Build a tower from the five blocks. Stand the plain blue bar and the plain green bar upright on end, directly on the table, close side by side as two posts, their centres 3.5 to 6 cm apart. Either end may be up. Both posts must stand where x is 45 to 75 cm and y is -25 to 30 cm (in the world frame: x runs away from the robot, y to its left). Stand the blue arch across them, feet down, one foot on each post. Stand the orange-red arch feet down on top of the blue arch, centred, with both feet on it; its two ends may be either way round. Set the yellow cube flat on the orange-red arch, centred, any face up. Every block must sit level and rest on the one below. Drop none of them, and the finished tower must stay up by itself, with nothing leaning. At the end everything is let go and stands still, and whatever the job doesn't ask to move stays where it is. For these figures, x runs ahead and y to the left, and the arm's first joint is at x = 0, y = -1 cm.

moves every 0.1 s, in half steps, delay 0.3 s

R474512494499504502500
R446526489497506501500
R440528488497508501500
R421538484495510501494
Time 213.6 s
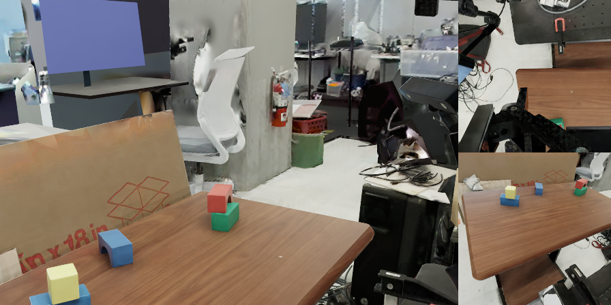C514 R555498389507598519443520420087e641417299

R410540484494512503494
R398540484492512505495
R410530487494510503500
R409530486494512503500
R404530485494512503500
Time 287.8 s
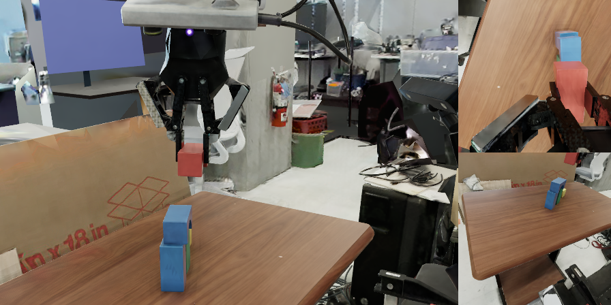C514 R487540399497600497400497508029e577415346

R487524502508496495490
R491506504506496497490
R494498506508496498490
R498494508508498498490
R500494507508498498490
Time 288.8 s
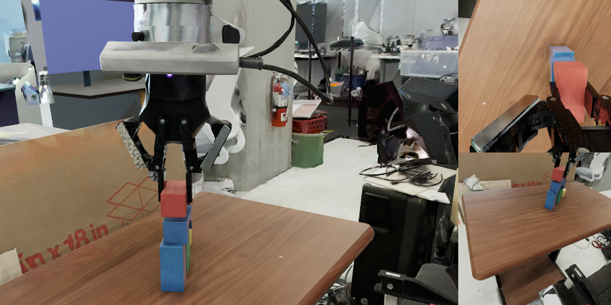C514 R483552395499600497400499504029e570419349

R501492505506498497490
R501492505506498497490
R501492505506498497490
R502492504506498497490
R502492504
R502490504
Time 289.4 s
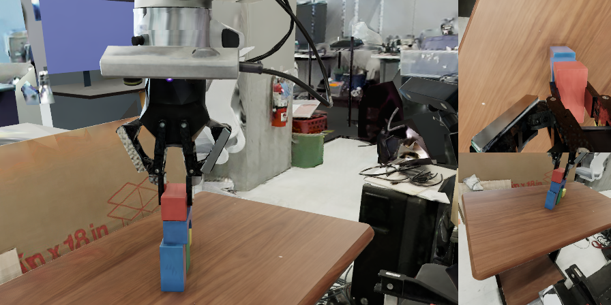C514 R483552395499600497400499503029e569420349

R502490504
R502492504
R503492502
R503494499
R504494498
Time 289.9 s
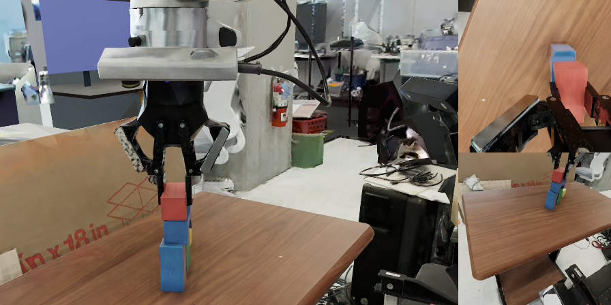C514 R483552396500600500400500502029e569420348

R504494498
R504494498
R504496498
R504496498
R504496498
R505498496
R505500496
R505500496
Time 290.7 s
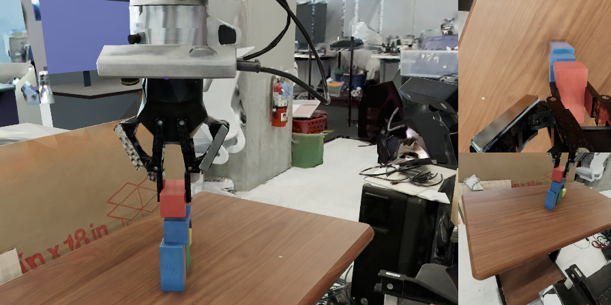C514 R482551396500600500400500503029e569420348

R504500498
hold
hold
hold
R500506500
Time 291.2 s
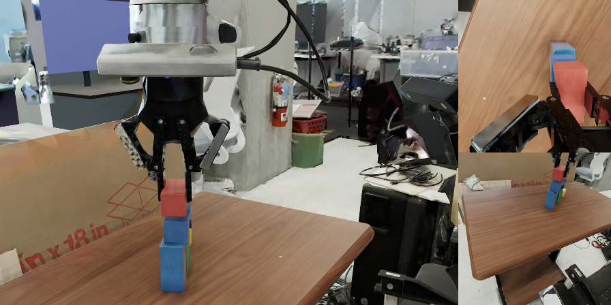C514 R483551396501600500400501503029e569420348

R499514502
R499516502
R499520502
R498518503
R496516502
R495514504
R492514505
R492514505501498503523
R492514505501498503523
R492514505501498503523
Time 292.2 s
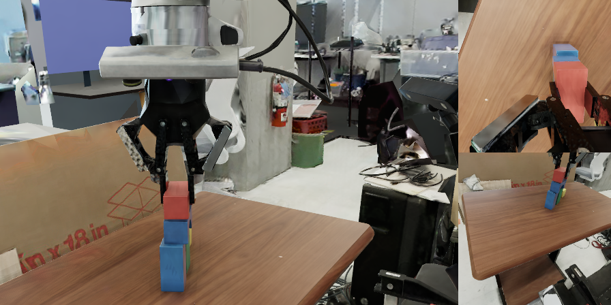C514 R484551395501600499400501503029e569420348

R492512505501498503514
R495510504
R496506502
hold
hold
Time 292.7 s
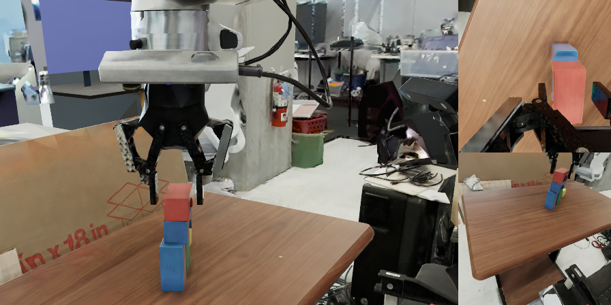C514 R483553396501600500400501503052e569420348

R499496502
R499496502
R499496502
R499466502500500500508
R499436502500502500508
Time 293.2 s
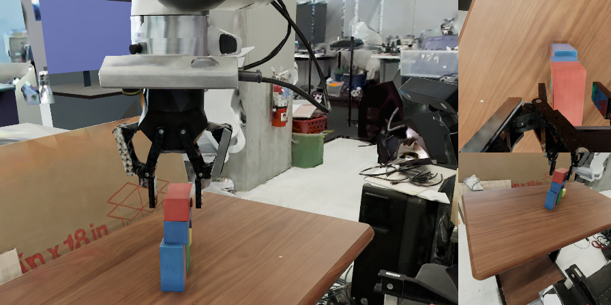C514 R483554396500600500400500502052e568420349

R501394505500502500507
R505360508
R507388535498504496500
R508430561498506496500
R508476561498506496500
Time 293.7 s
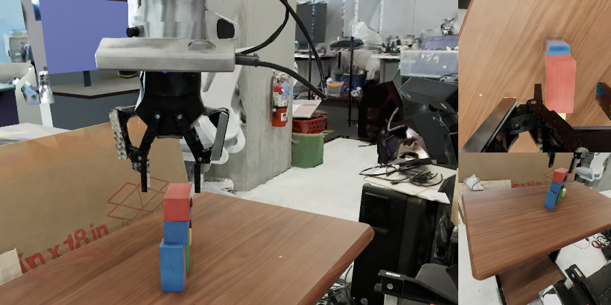C514 R481545397499600501400499502060e571419348

R504528560498506496500
R497562552496504495500
R489582549496504495500
R482592550
R479590548
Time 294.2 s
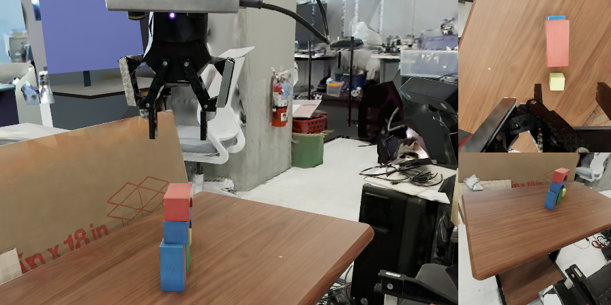C514 R484537407499600501400499505060e573418349

R479580543497504501500
R480566534
R481540524
R483530518
R483524513
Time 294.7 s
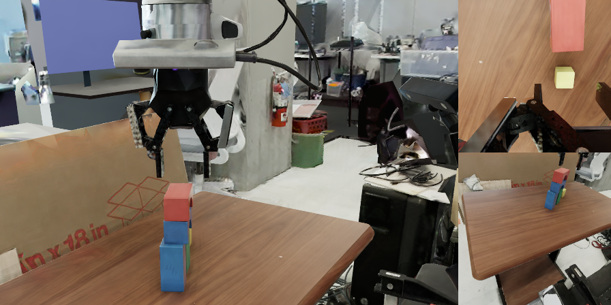C514 R484551415501600501400501506060e566424355

R484524511
R485524510
R486524508496504502500
R486524508496504502500
R486524508496504502500
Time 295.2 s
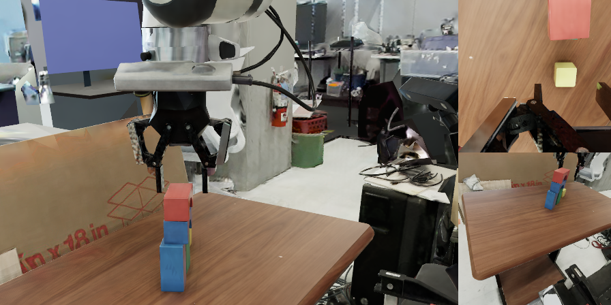C514 R483557418501600501400501506060e563428358

R486524508496504502500
R487518506496504502500
R486512504496504502500
R487506502496504502500
R486504501496504502500
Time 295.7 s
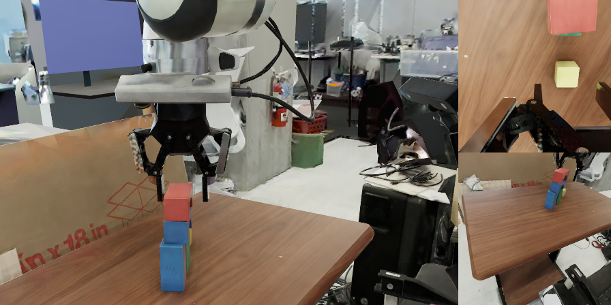C514 R483561420502600501400502507060e562430359

R487504499496504502500
R487504499496504502500
R489504498
R492504498
R497502498
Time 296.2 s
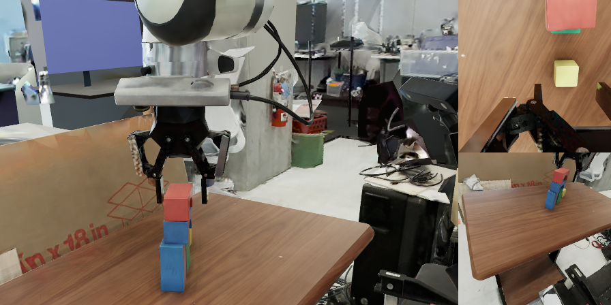C514 R482562420501600501400501508060e561431360

hold
hold
R502498497
R502498497
R502498497
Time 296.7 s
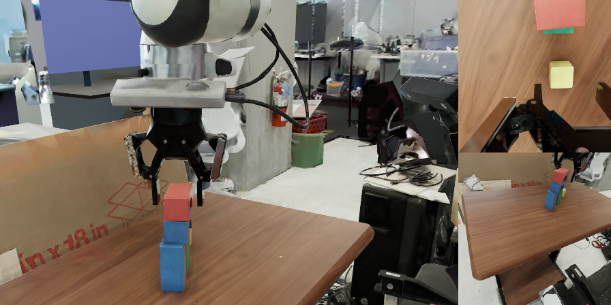C514 R481562420500600500400500509060e560432360

R502498497
R504498498
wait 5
R501520498
R501544498
R501564498
R499578502
R494574503502500504494
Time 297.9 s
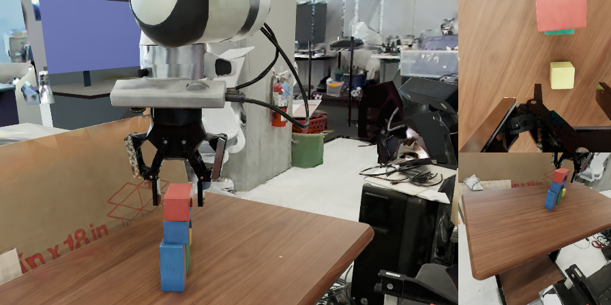C514 R481563420501600500400501509060e559433360

R491562507502500504494
R489540507502500504495
R487520506
R486508508
R486504508501500505500
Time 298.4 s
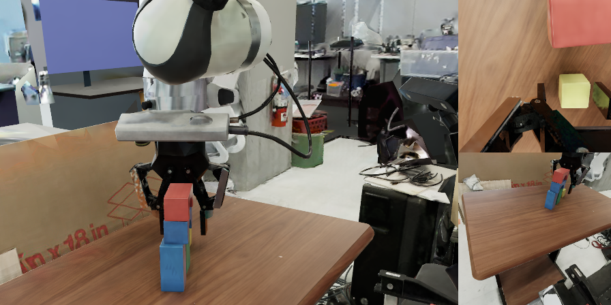C514 R483573419503600499400503509054e557436362

R489506507
R490508506
R492508505502500504460
R494508503501500503460
R497506501501500503460
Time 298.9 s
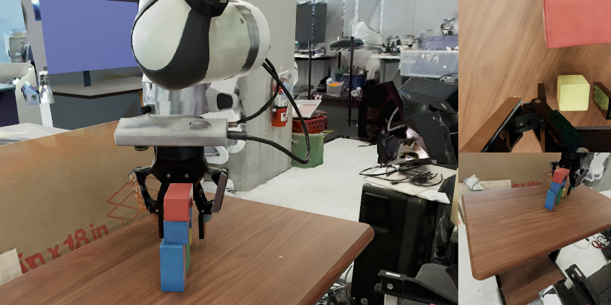C514 R482574420502600499400502509053e556437362

R497504501500500500465
R500502500500500500472
R500502500500500500472
R500502500500500500472
hold
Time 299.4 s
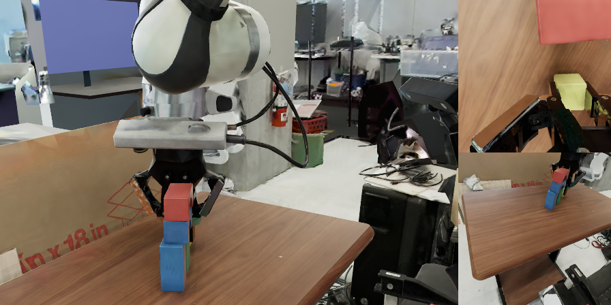C514 R481575420501600500400501509028e556438363

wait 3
R501478498
R501454498
R501412498
R503370495
R511338486
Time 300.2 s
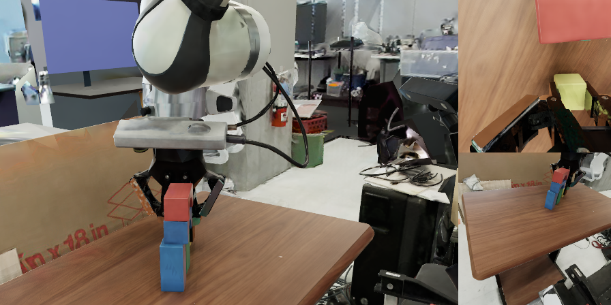C514 R481575420500600500400500509028e557436362

R518318478
R520360477
R527368467500498496490
R529374459500496496490
R533372436500496493490
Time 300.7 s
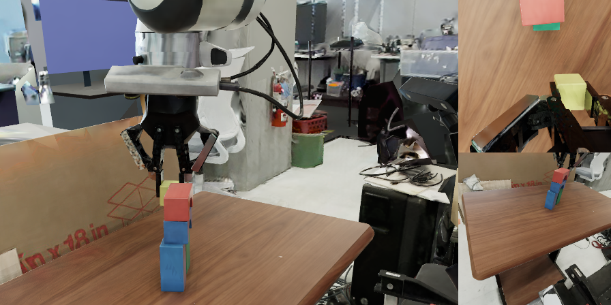C514 R478552421498600500400498509028e562429358

R537364417500494493490
R540402401501494494490
R543446391504494493490
R548486396504496493490
R547524416504498493490
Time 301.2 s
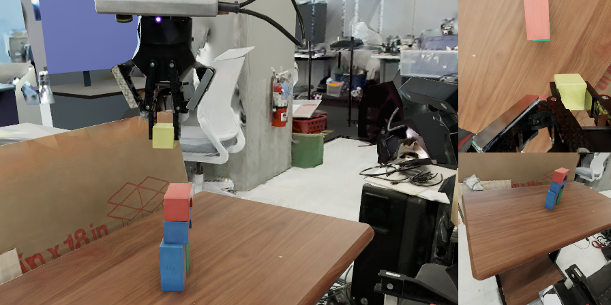C514 R477532413497600498400497505028e570421352

R542538444506500494490
R536542466508500495490
R533536475508500495490
R527526481506502497490
R522514487506502497490
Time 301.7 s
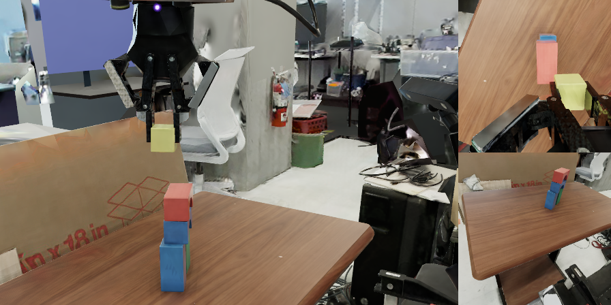C514 R480536398499600497400499501028e574417347

R518512492506502497490
R515512495506502497490
R515514495506502497490
R515516495506502497490
R515516495506502497490
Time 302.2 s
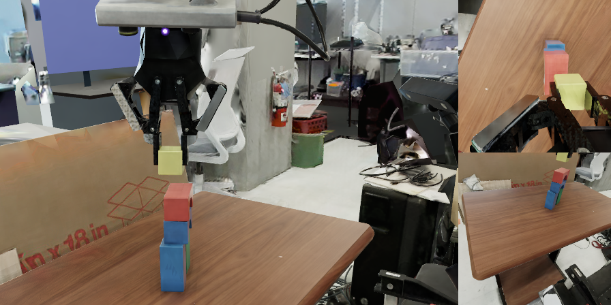C514 R482540396499600497400499501028e573417347

R516514496506502497490
R515508497506502497490
R515502497506502497490
R515496497505502496490
R515494497505502496490
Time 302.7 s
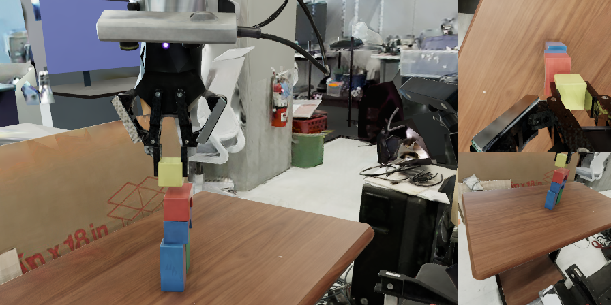C514 R482544396499600497400499500028e572418347

R515494497505502496490
R515494495505502496490
R515494495
R512492495
R510490499
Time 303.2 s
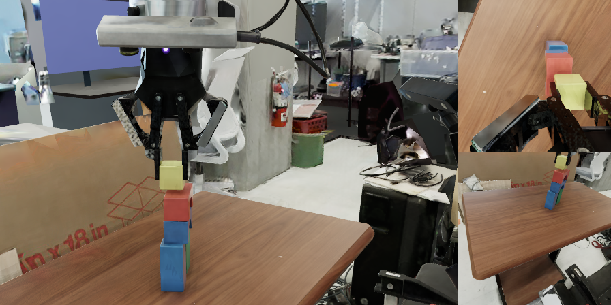C514 R482544396499600498400499501028e572418347

R508490502
R506492501
R504496500
hold
hold
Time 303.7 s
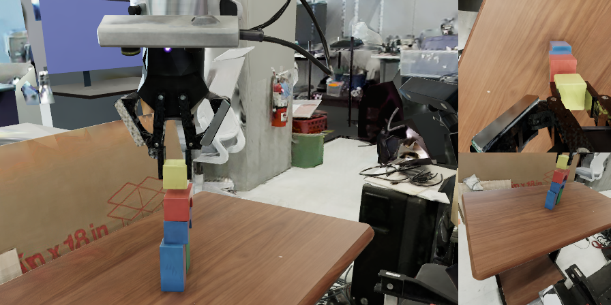C514 R483543396500600500400500502028e573417346

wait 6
R496502502
R495506504
R495512504
R495514504
R495518504
R492516505
R492514505
R492512505
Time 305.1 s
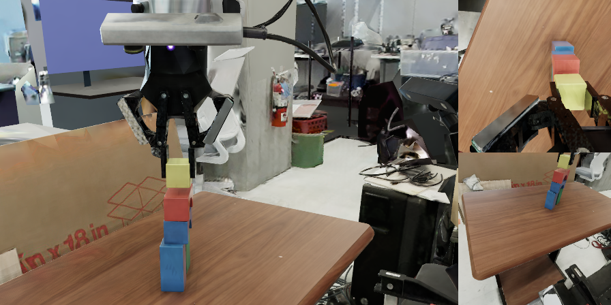C514 R484544395501600500400501502028e573417346

R491510507
R491508507501500503524
R491508507501500503524
R490508506501500503524
R490506506501500503515
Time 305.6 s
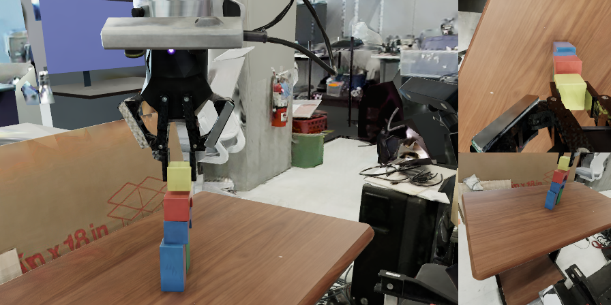C514 R484544395501600499400501502028e573417346

R491506504
R494502503
R495500501
R496498502
hold
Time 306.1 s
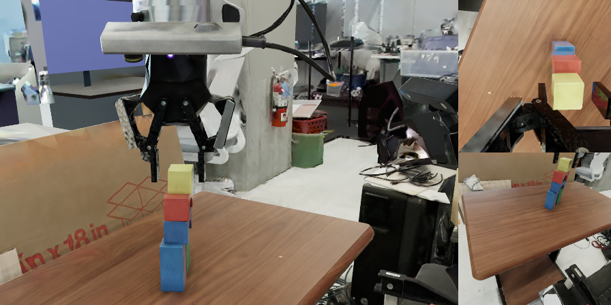C514 R484546396500600500400500502052e572417347

hold
hold
hold
R501476498500500500507
R501452498500500500507
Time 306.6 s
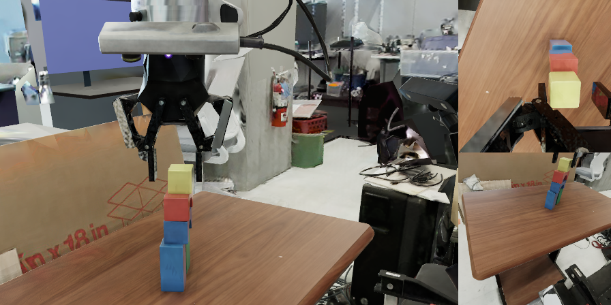C514 R483545396500600500400500502052e572417347

R510416494498500499507
R522384487
R544388473
R558406465
R566434460
R568460459
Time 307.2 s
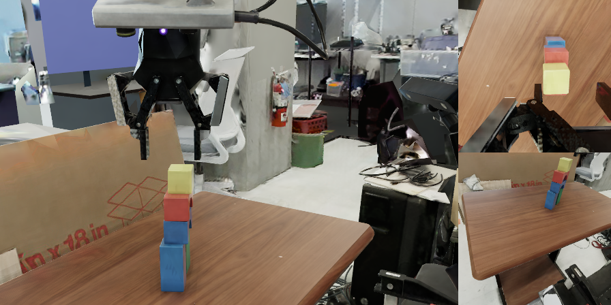C514 R482537397500600500400500502060e575416345

R559478463
R555490465
R549498468
R545502471
R542502472
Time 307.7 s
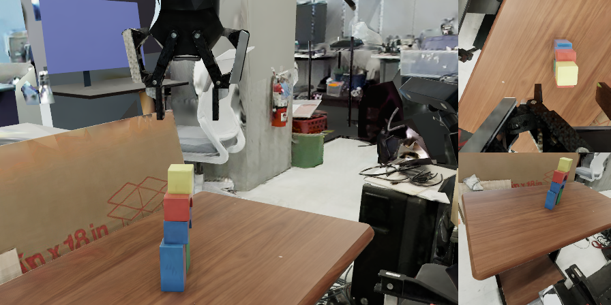C514 R488527394499600500400499502060e584411341

R539502474
R536500475
R535500476
R529496478
R525494482
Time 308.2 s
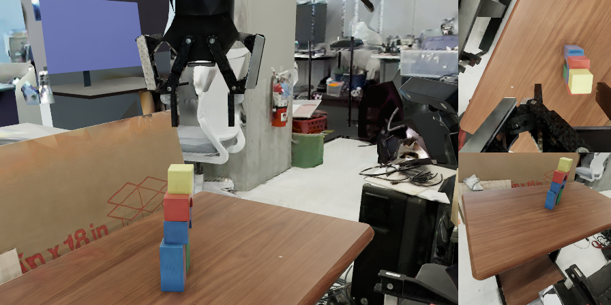C514 R492528391501600499400501502060e586410340

R521492484
R518492485
R518492485
R518492485
R517492487
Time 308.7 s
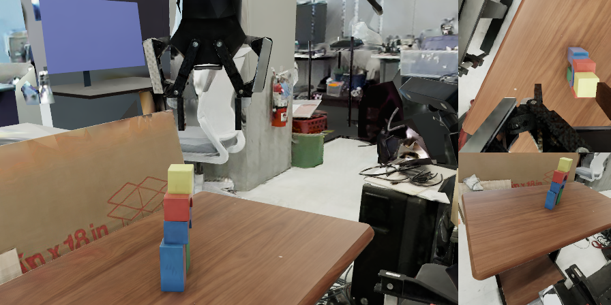C514 R494529390501600499400501502060e587410339

R513494489
R507496492
R500498496
hold
R495504501
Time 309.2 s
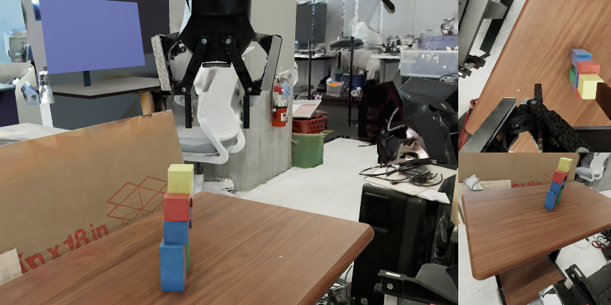C514 R496528389500600499400500502060e590409338

R495504504
R495504504
R495504504
R495504504
R495504504
R495504504
R495504504
R495502504
R495500504
R495498504
